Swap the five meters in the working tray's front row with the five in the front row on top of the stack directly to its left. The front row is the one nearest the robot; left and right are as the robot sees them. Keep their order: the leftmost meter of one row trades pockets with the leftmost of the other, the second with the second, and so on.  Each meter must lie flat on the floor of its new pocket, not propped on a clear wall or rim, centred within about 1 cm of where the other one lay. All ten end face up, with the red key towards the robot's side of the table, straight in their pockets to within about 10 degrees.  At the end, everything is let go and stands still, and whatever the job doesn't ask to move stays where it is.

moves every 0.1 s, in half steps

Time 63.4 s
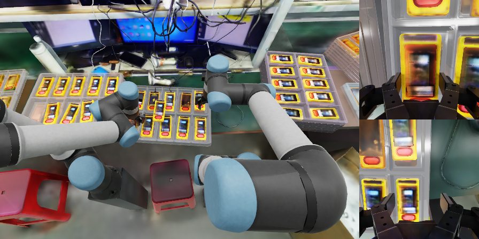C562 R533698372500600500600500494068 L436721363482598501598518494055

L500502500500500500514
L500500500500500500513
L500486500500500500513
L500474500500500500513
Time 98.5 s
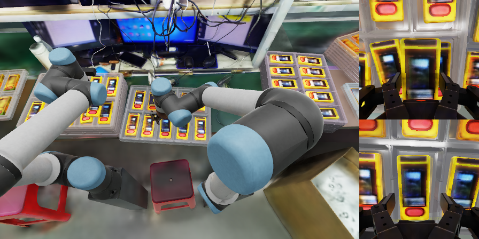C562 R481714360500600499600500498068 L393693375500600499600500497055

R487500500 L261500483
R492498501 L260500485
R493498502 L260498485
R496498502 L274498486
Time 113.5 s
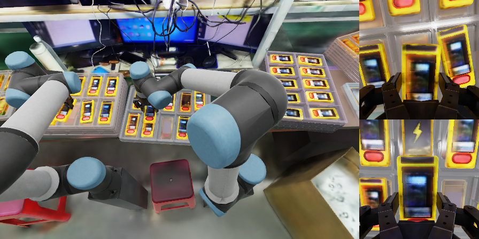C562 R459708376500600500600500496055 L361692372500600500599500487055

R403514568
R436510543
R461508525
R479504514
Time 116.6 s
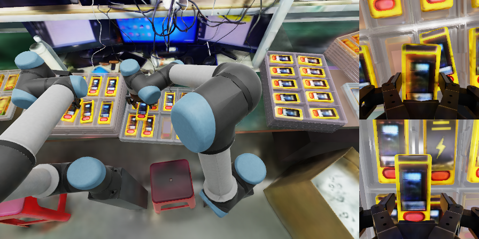C562 R452712382501600499600499493068 L373692372500600501599500487055

R644460485 L701500478
R679462480 L712502477499496502490
R702464477 L719502475
R715466474 L722502475
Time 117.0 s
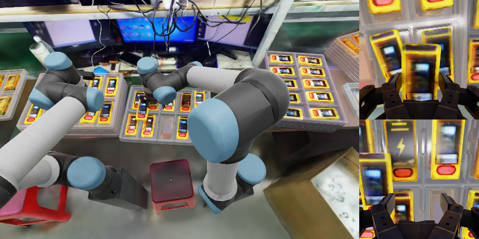C562 R472708380501600499600499493068 L398692370500600500599500489055

R722468472 L723504473500496500490
R725468471 L723506473500494500490
R727470471 L722520475
R729470470 L720532473
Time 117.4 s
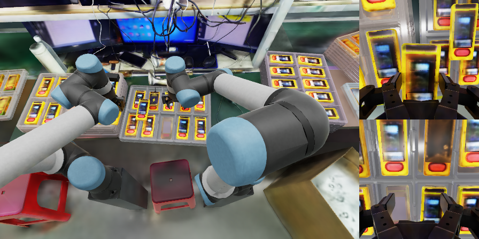C562 R499704377501600499600499493068 L425692368500600500600500491055

R727472468 L718550474500496500490
R727472468 L715564474499496502490
R713474470 L714574475
R699476471 L711580476499496502490
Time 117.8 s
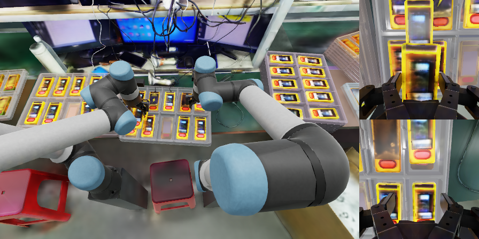C562 R526701374501600499600499493068 L451699365500600500600500492055

R658480477 L697576477
R622484481 L684570480
R578488486 L648556484
R548492492 L615544488501498498490
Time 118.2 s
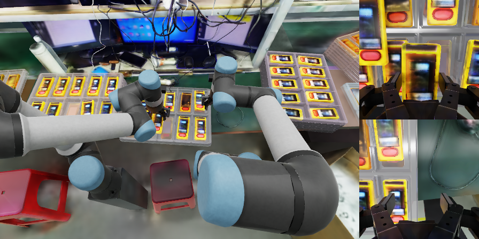C562 R542699372501600500600499493068 L473708363499600500600501493055

R525494495 L576528492
R513496497 L546516494
R506496499 L525508497
R503498500 L514502499
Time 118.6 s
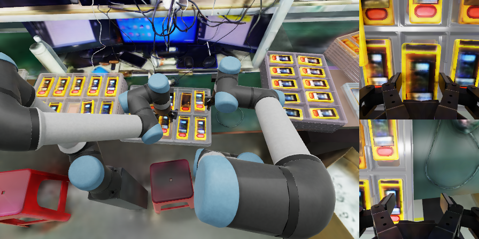C562 R544699371501600500600499493068 L480711362499600500600501494055

L508500499
L506498499
L504498501
hold
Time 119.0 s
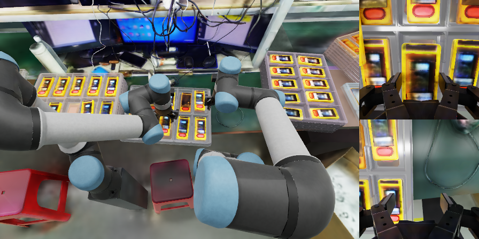C562 R544699371501600500600499493068 L480711362500600500600500494055

hold
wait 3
L498510499
L498522499
L498536499
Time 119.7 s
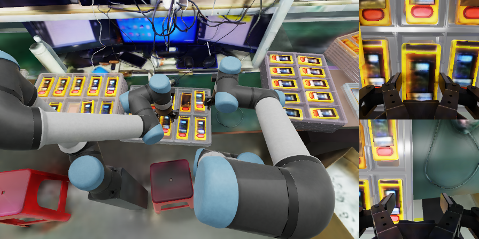C562 R544699371501600500600499493068 L481711362500600501600500494055

L497550497
L494556498
L494558498
L494550498
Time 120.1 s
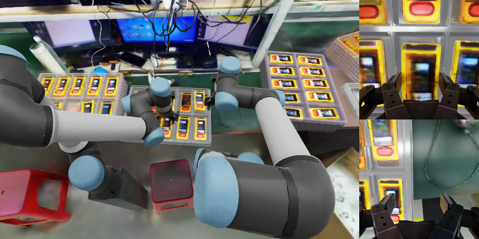C562 R544699371501600500600499493068 L481717362500600501600500494055

L494542498
L494530498
L493520496
L493514496
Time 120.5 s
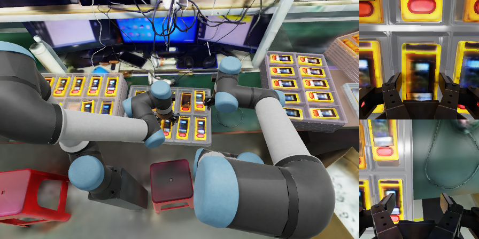C562 R544699371501600500600499493068 L481721362500600501600500494055

L493510496
L494506498499500502514
L494504498499500502513
L494490498499500502513
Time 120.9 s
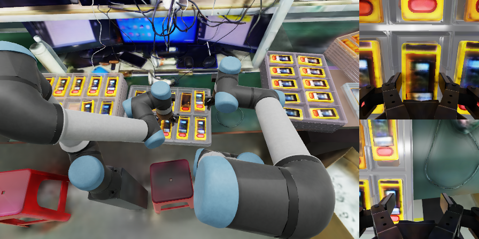C562 R544699371501600500600499493068 L481721362500600501600500494057

L495478496499500502513
L497468497499498502510
L500462500
L496456505
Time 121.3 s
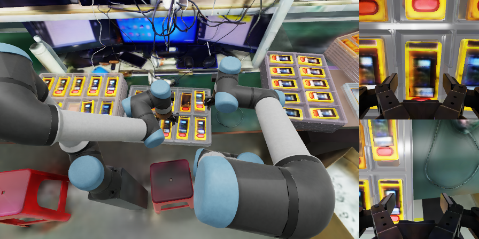C562 R544699371501600500600499493068 L480719362499600500600501494068

L491454511
L462448531
L433444551
L393448578500502497500
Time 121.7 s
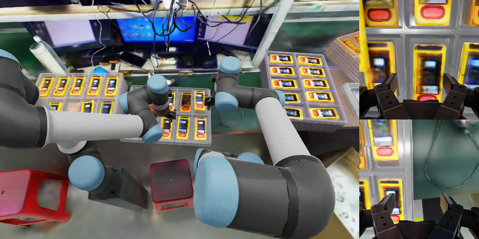C562 R544699371501600500600499493068 L476714364498600500600502494068

L362454596
L351468603
L350478605
L376486585
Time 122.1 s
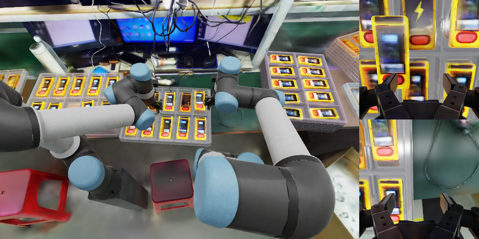C562 R544699371501600500600499493068 L459710376499600499600501493068

L403490568
L438492545
L464494528
L482494516
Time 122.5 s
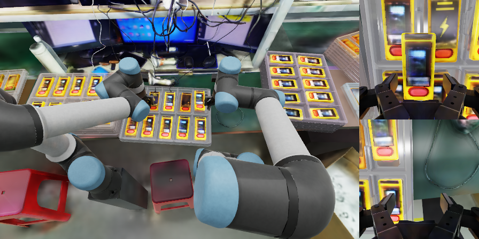C562 R544699371501600500600499493068 L449710382499600499600501493068

L492494509
L496494507
L501494506
L501494506
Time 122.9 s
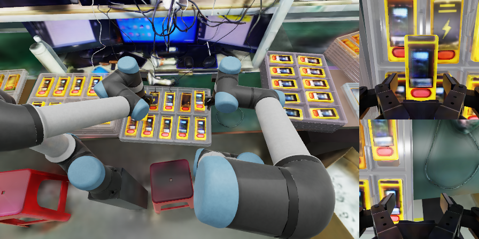C562 R544699371501600500600499493068 L449709383499600499600501493068

L502496504
hold
hold
hold
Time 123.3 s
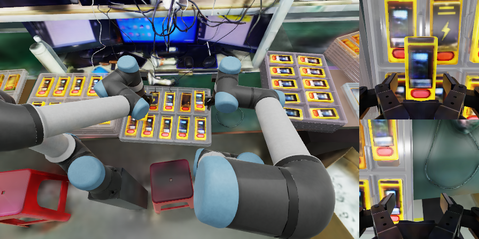C562 R544699371501600500600499493068 L449709383500600500600500493068

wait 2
L500510503
L501520508
L502532510
L501542508
L501546506
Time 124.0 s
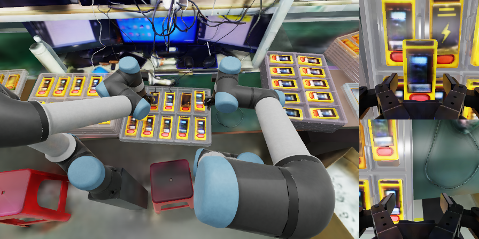C562 R544699371501600500600499493068 L449712385500600500600500493068

L497546503
L497538500
L496532499
L497522497
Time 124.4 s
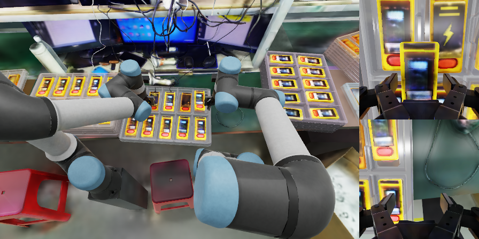C562 R544699371501600500600499493068 L450716385500600500600500493068

L497514497
L495508496500502500480
L495504496500502500480
L495502496500502500477
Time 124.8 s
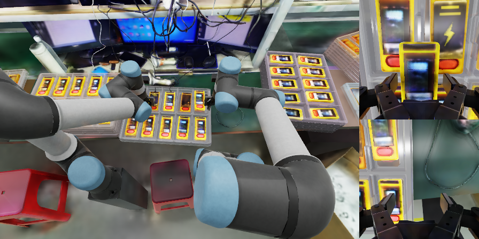C562 R544699371501600500600499493068 L449717385500600500600500493063

L495502496
L497500497500500500486
L497498497500500500490
L497484497500500500489
L497472497500500500489
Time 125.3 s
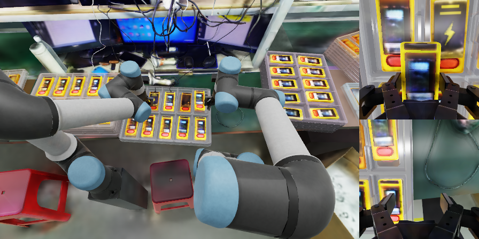C562 R544699371501600500600499493068 L449717385500600500600500493055

R485504496 L498464499
R474510491 L500458500
R431526480500502500500 L494454501
R394540468 L487452500
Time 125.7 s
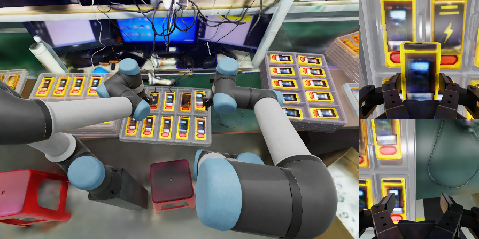C562 R541700370501600500600499493068 L448713384500600499600500493055

R352558454499504502500 L461430497
R321570444499506502500 L435410494500498500490
R313574441499506502500 L396392488
R312574440500506500500 L365380483500496500490
